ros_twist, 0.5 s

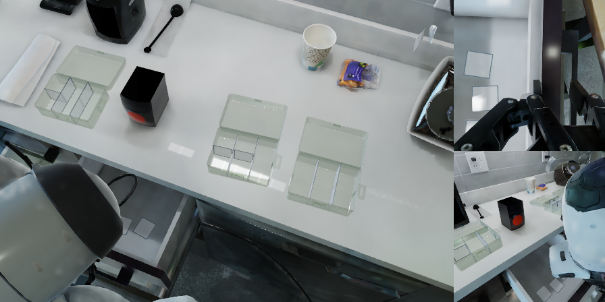R 208 185 -50, -11 -34 -93, -97 25 2, 33. Camera -1 -151 962, 45 4 -89, 9 -100 0

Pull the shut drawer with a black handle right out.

twist: {linear: {x: 0.001, y: 0.000, z: 0.001}, angular: {x: 0.00, y: 0.00, z: 0.01}}
gripper: {position: 0.048}
